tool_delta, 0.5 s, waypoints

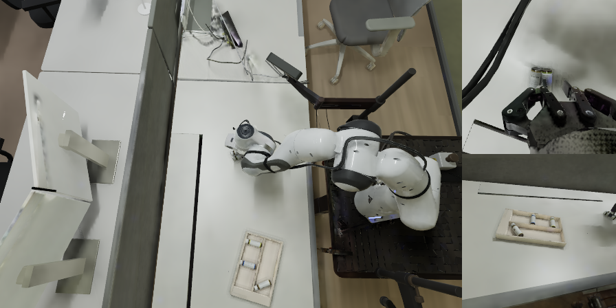R 62 1291 395, 2 100 0, 46 -1 -89, 40. Camera 1325, 0 95 30, 100 0 0

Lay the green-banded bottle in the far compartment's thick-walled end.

R494497514502498500499
